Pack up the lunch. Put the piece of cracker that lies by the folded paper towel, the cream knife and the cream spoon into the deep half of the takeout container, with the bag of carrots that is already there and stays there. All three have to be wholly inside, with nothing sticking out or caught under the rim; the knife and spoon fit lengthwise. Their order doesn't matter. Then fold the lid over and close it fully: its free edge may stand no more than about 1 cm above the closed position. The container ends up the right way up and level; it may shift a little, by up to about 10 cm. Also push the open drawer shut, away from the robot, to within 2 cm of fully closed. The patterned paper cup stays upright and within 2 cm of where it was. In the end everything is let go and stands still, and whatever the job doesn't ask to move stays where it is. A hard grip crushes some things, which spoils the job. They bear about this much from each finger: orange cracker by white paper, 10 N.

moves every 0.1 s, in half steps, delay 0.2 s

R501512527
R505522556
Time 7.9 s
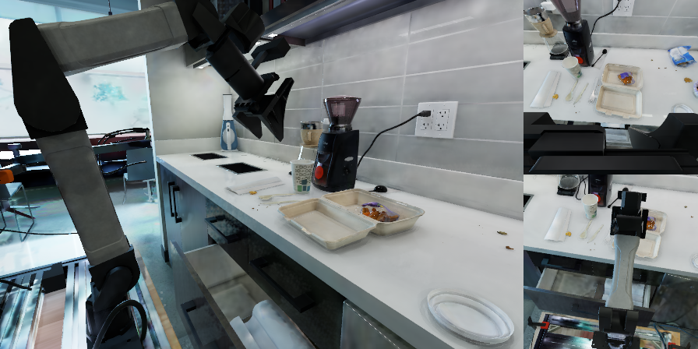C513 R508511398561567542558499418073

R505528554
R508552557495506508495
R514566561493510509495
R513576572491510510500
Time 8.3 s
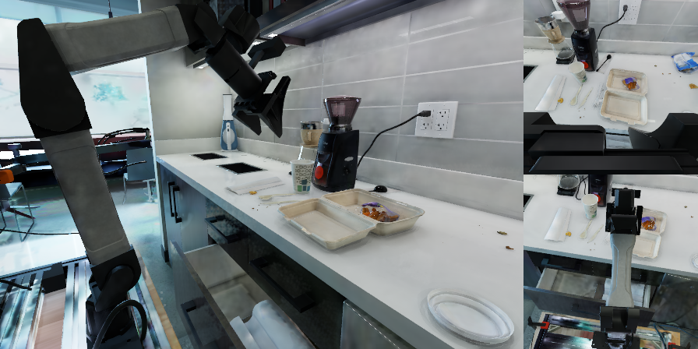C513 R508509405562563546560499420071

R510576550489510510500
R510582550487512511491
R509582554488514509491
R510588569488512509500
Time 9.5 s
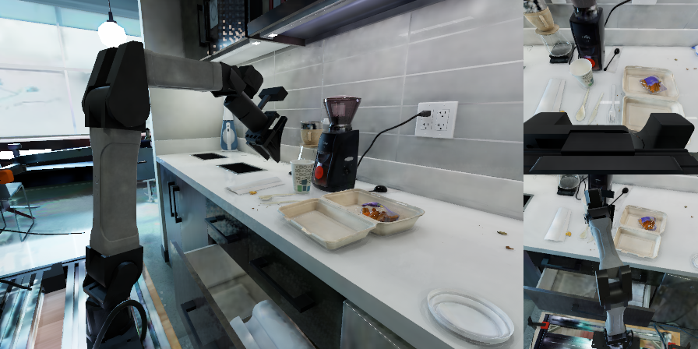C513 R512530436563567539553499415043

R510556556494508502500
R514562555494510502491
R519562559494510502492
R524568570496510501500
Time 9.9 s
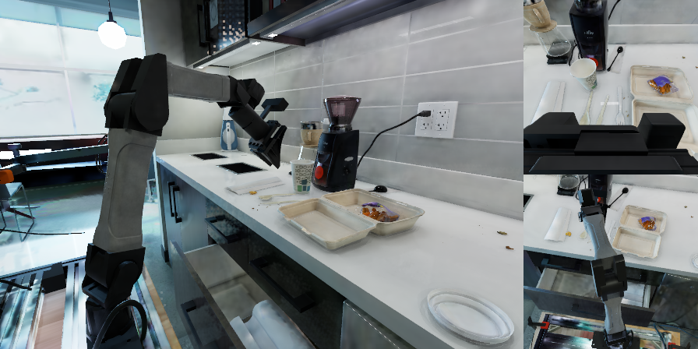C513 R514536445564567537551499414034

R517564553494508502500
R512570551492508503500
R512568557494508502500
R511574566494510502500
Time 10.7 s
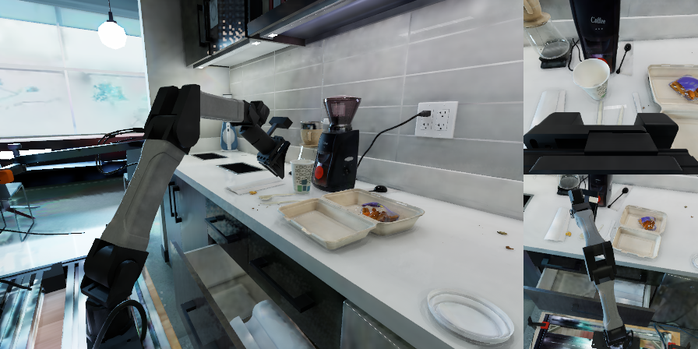C513 R519549465567566534546499411030

R500564528491504503500
R497560522491504503500
R497558516491504503500
R500554511491502503500
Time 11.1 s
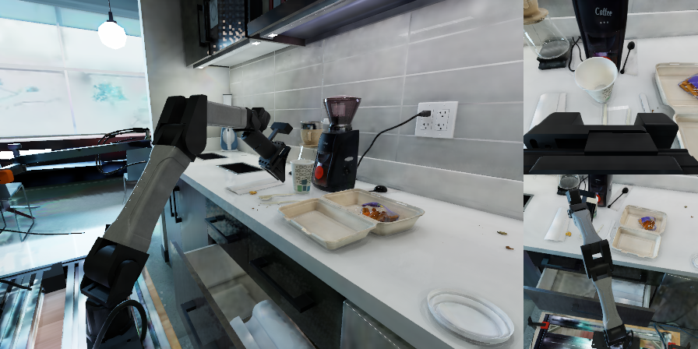C513 R520553469567566533544500410030

R500552511491502503500
R500554511490502502500
R500556511489502504500
R499558509489502504500
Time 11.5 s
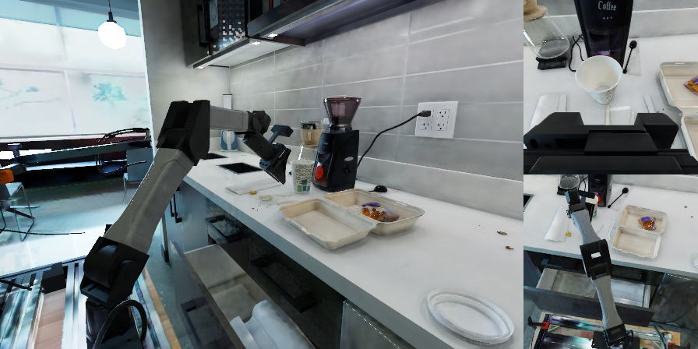C513 R521555472568566533544500410030

R496552506491502503500
R494548502491502503500
R494544500491502503500
R494544500491500503500
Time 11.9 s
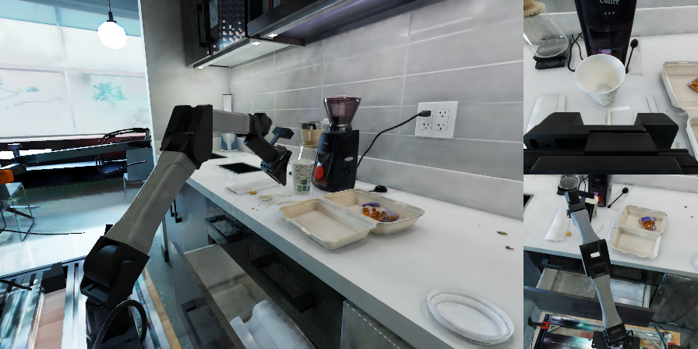C513 R522557474567566533544500410030

R494544500491500503500
R494544500491500503500
R494540500490500502500
R496528499492500503500
R497512499
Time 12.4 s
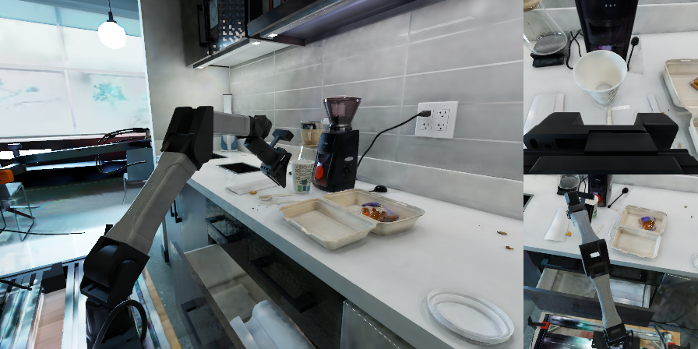C513 R521559474567567532543499410030

hold
R503490501
R502492499
R501496497
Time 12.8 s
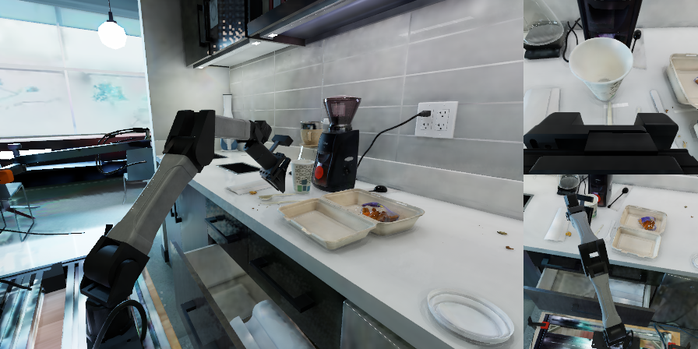C513 R521563474566569529544496410030

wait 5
R498508501
R494516502
R494518502
R494526500
R493528498
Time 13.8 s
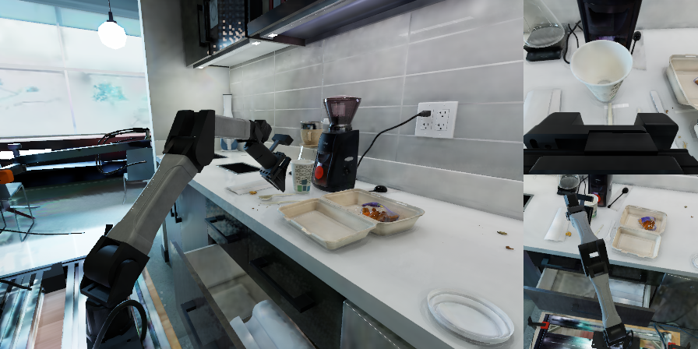C513 R521563474567568530543497410030

R493530498
R493528498
R493526498
R493526498
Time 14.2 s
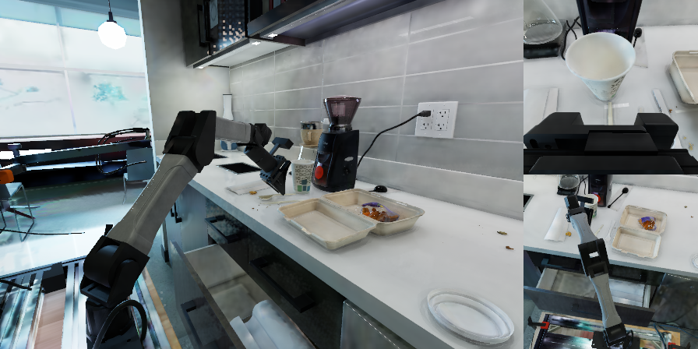C513 R521566474567569530543497410030

R492520496
R492516496
R492516496
R492516496
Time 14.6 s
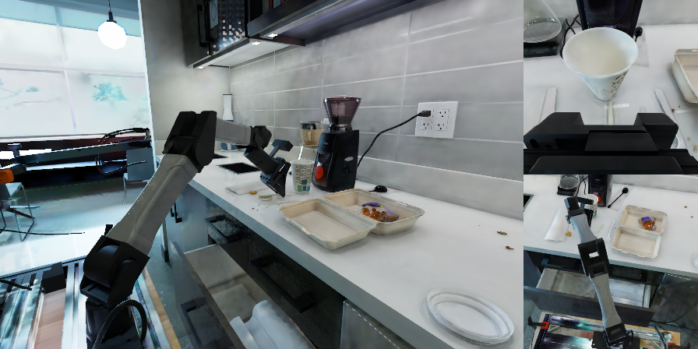C513 R521568475567568530543497410030

R492516496
R492516496
R492516496
R492516496
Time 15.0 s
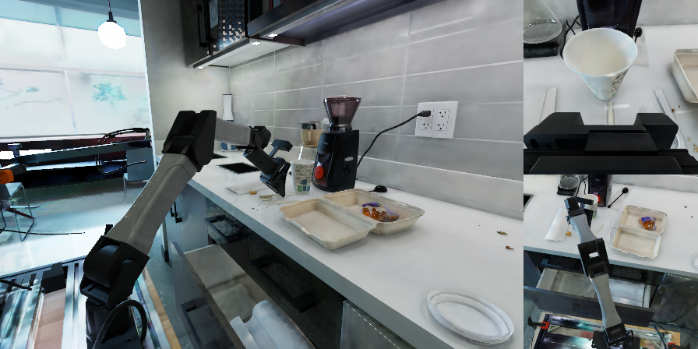C513 R521568475567567530543497410030

R492516496496500501471
R492516496496500501471
R497516491494500502485
R499514492494500502493
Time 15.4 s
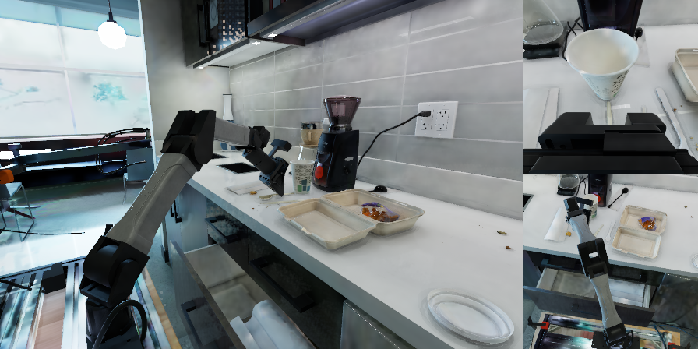C513 R520568475568567531543498410012

R499514492496500501493
R499514492496500501493
R491492493
R480470492494500502493
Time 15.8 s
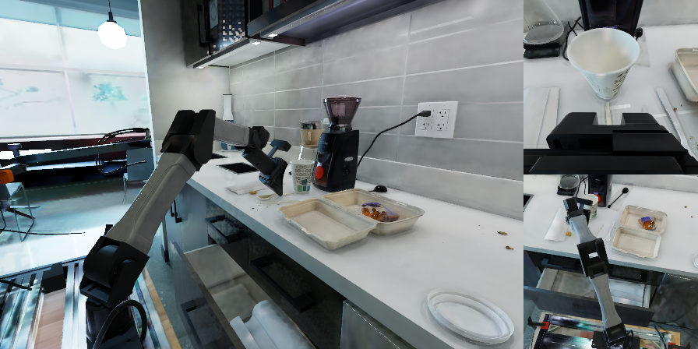C513 R520568475568567531543498410007

R474432482494496500493
R470396477499492496493
R486384469498478490493
R505374462502464482493
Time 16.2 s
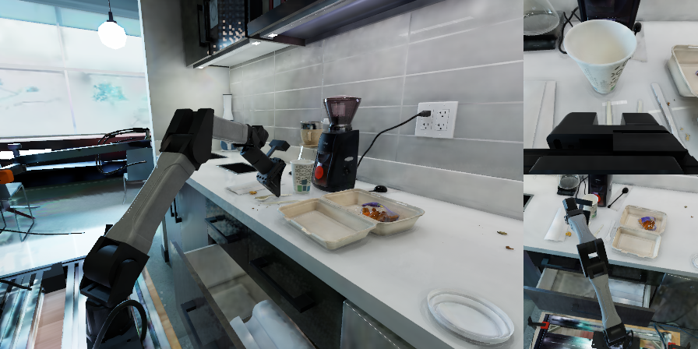C513 R517568471565571526543493410007

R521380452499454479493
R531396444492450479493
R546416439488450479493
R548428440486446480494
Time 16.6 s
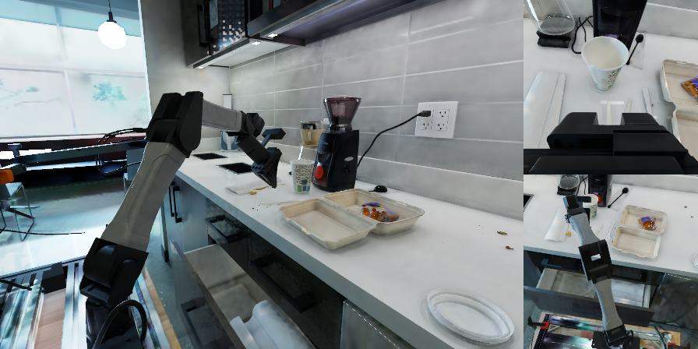C513 R515557465564570533556488418007

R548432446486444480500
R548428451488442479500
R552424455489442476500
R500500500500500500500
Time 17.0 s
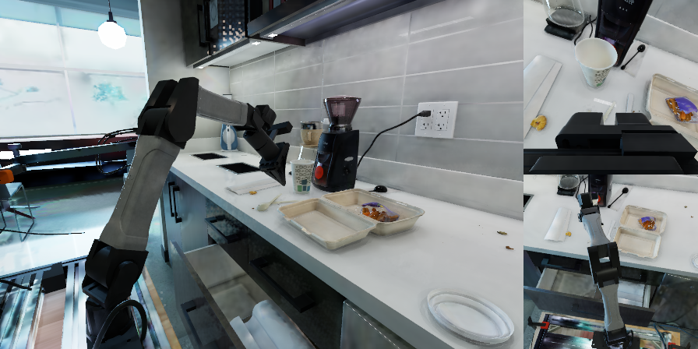C513 R522552454559570540572477434000

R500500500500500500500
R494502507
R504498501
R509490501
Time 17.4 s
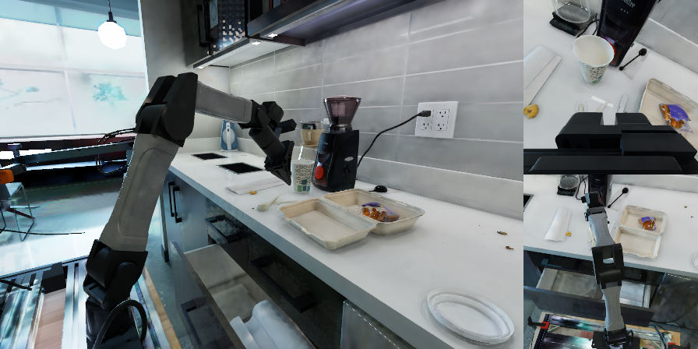C513 R525551450556571543577474441000

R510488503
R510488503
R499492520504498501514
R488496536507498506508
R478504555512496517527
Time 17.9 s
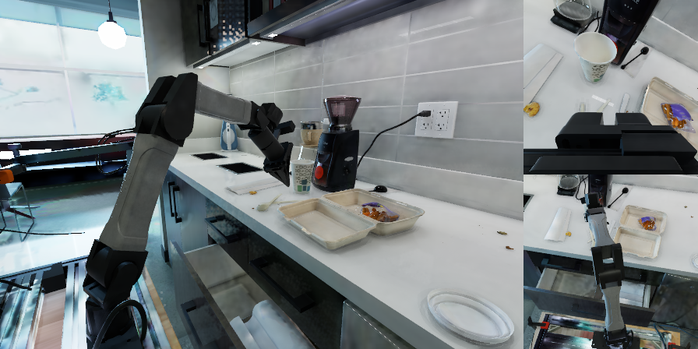C513 R524552450555572542577474442001

R473506567519496523516
R474498563520496520513
R474496556521496518500
R477494553519498517500
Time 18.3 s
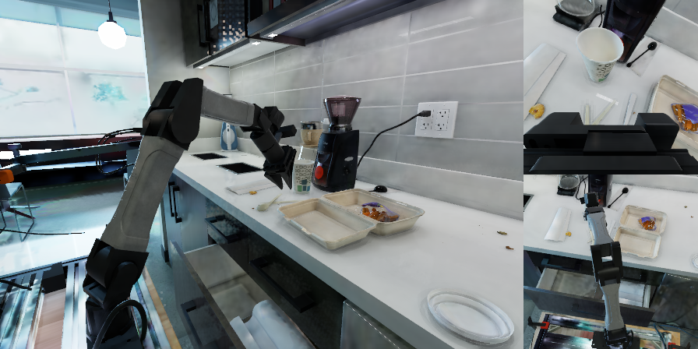C513 R523555453551575543579480442031

R480494550518498515500
R482496549516498513500
R485492540514498510500
R490490536512498504500
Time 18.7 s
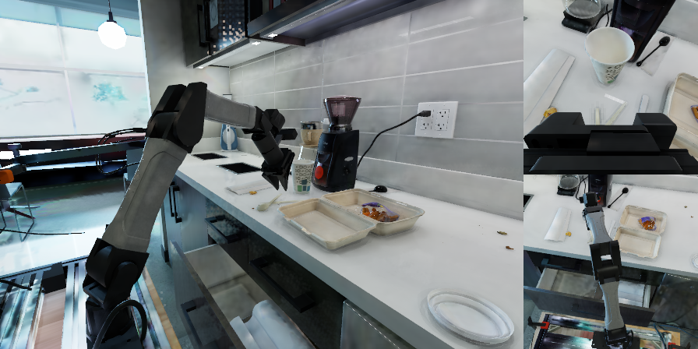C513 R519558458543577548581491441028

R493492532510498503500
R495496532509498501500
R495500534508498499500
R497498533508498499500
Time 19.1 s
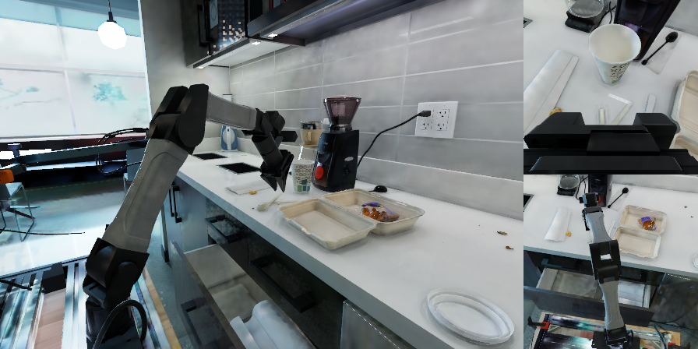C513 R518559460540577549581496441028

R495496527506500500500
R496496525506500500500
R500492523506500500500
R499492522506500498500
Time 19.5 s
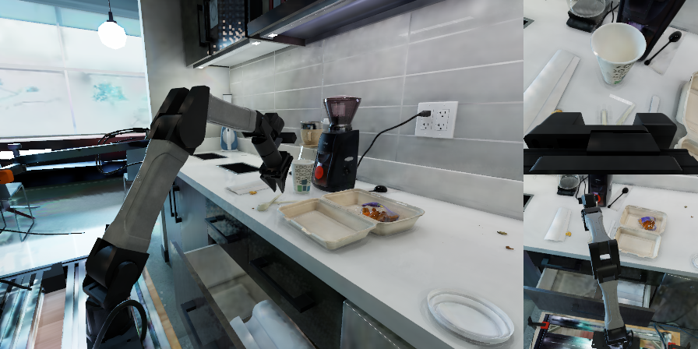C513 R517561461540577550581496442028

R499490522506500498500
R499490522506500498500
R501488519506500498500
R503488514506500498500
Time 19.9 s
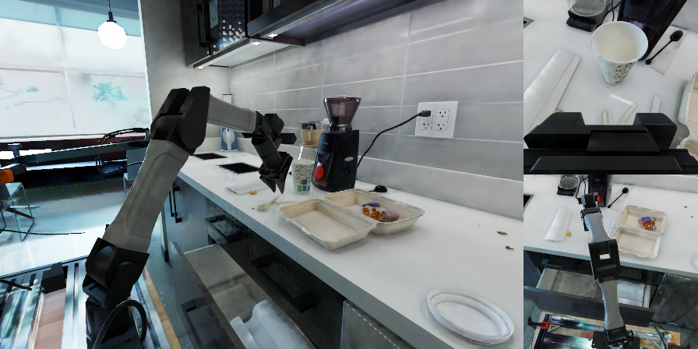C513 R517561462539577550581497442028

R505488509
R503492503
hold
hold
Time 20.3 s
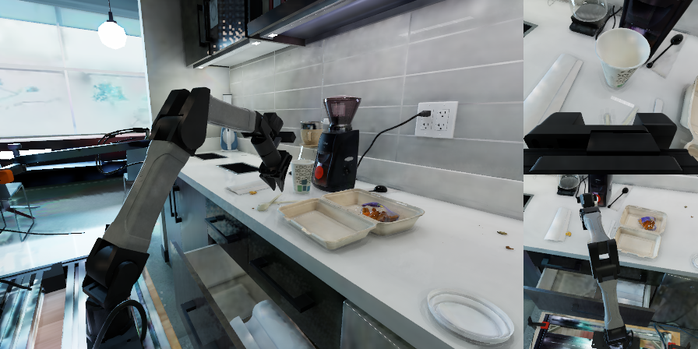C513 R517560464540576552581497442028

hold
R497512499
R495522498
R491532493
R483540483493500505500
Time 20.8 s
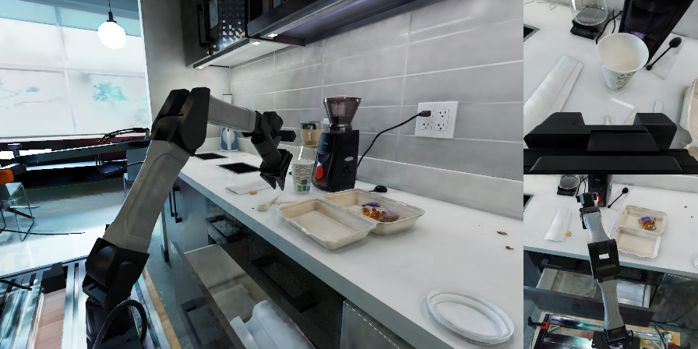C513 R518559465541574553581497442028

R483538483493500505500
R486532486495500504500
R486530486494500502500
R488526485494500502500
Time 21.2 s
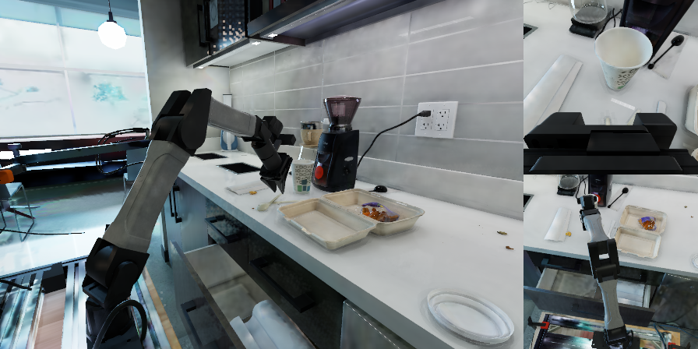C513 R518563466541574554581498441028

R486526486495498504500
R488526485495498504500
R488524485494500502500
R488522483494500502500
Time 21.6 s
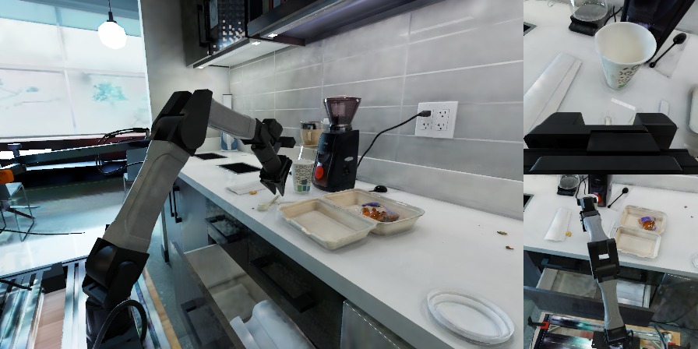C513 R518564466541573554581498441028

R488518485494500502500
R488516485495498504500
R488512485495498504500
R488512485494500502500
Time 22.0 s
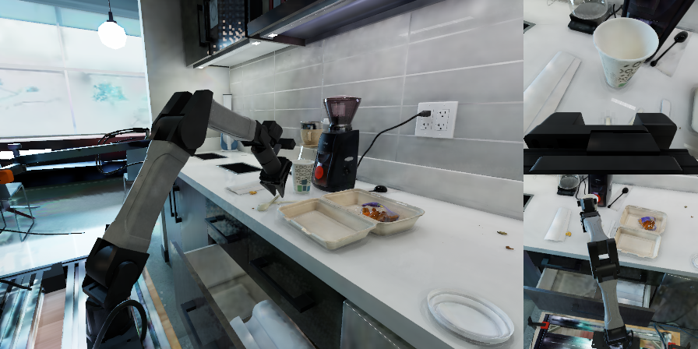C513 R518566466541573554581498441028

R491508486
R493500492
R494494496
R494494496
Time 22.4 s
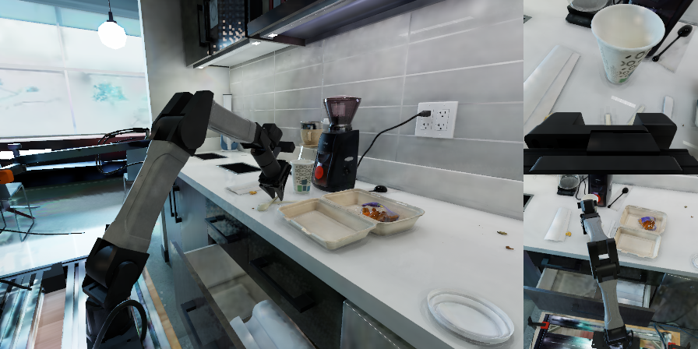C513 R517568464540575552581498442028

R497494497
R497494499
R499494498
R497494499
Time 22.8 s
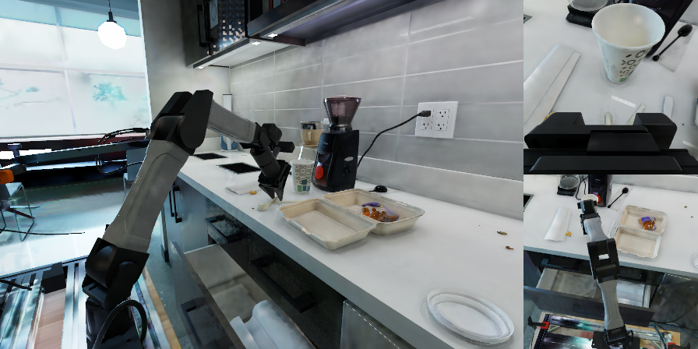C513 R516568464540575552581497442028

R500494500
R502494499
R502494499
R502494499
R503494501
R504494501
R503494501
R503494501
R503494501
R504496501
R503498501
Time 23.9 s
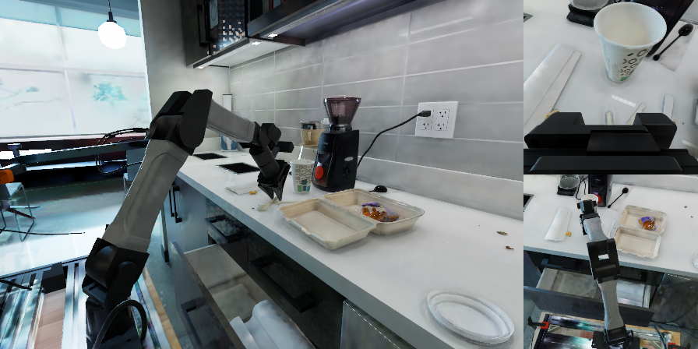C513 R516568464540575552581497442028

hold
hold
R503498501500500500472
R503498501500500500472
R503498501500500500487
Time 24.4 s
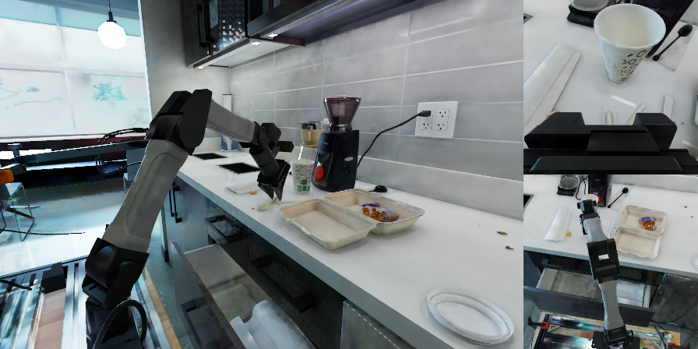C513 R516568464540575552581497442021

R503498501500500500494
R503498501500500500494
R503498503502500499494
R503474501
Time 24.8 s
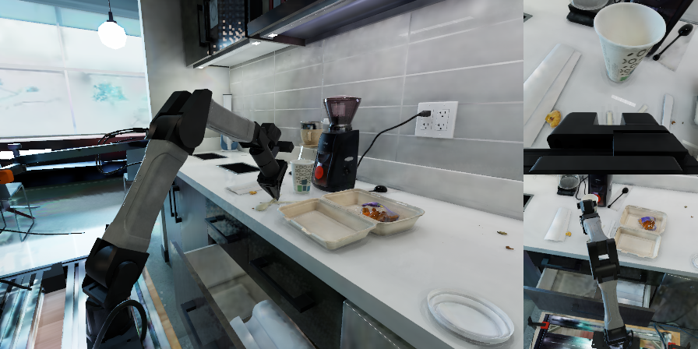C513 R515568464540576552581497442007

R499450498
R507410495503496497494
R513376495506494493494
R526372497509478484494
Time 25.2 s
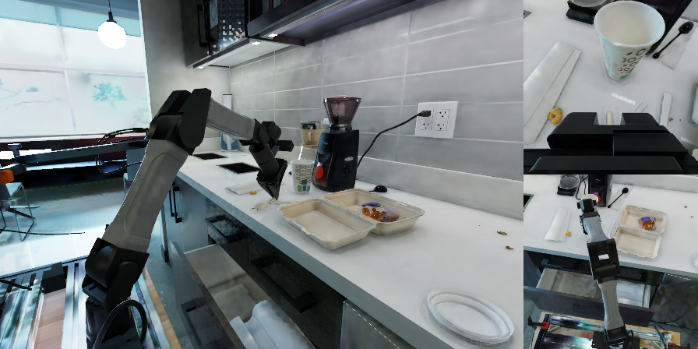C513 R515567463539577550581497442007

R540386492509466478494
R553414476504456475494
R557436471497452475494
R559452470495448474494
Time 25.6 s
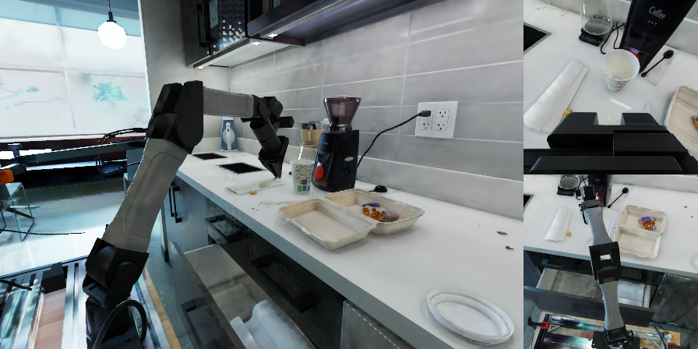C513 R518547461539573555586493449007

R562458473499446473494
R565480474497444474494
R567498469494444477494
R570512470493442475494
